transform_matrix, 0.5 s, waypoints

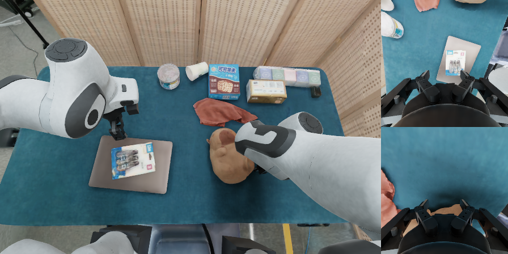R 390 -221 46, -4 16 -99, -96 -28 0, 85. L 406 245 223, 0 0 -100, -95 -30 0, 85. Camera 173 3 832, 37 3 -93, 11 -99 1
right matrix: 0.272 -0.961 -0.045 0.390 -0.947 -0.275 0.164 -0.221 -0.170 -0.002 -0.985 0.046; gripper: 0.085
left matrix: 0.300 -0.954 -0.004 0.406 -0.954 -0.300 0.001 0.245 -0.002 0.003 -1.000 0.223; gripper: 0.085

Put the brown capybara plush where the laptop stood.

right matrix: 0.268 -0.962 -0.044 0.385 -0.948 -0.272 0.166 -0.202 -0.172 -0.003 -0.985 0.046
left matrix: 0.300 -0.954 -0.004 0.406 -0.954 -0.300 0.001 0.245 -0.002 0.003 -1.000 0.224
